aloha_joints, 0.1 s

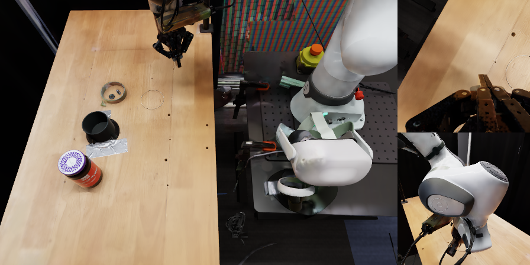R joints -18 8 1 -137 18 132 25, 434 -88 115, -14 28 -95, 83 55 4, 0. Camera 326 463 725, 4 -45 -89, -100 -7 -1
[-0.312, 0.141, 0.015, -2.387, 0.323, 2.295, 0.431, 0.00]

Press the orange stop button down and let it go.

[-0.343, 0.024, -0.010, -2.505, 0.349, 2.306, 0.375, 0.00]
